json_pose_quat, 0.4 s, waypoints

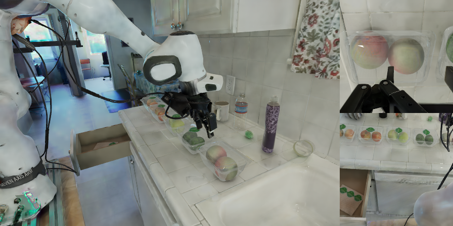R 577 -232 155, 26 -2 -97, 12 99 2, 67. Camera 166 -698 489, 46 80 -38, 85 -52 -6
{"arm": {"position": [0.577, -0.232, 0.155], "rotation": [0.131, 0.063, 0.989, -0.001], "gripper": 0.067}}

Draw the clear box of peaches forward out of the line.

{"arm": {"position": [0.603, -0.277, 0.149], "rotation": [0.171, 0.055, 0.984, -0.008]}}
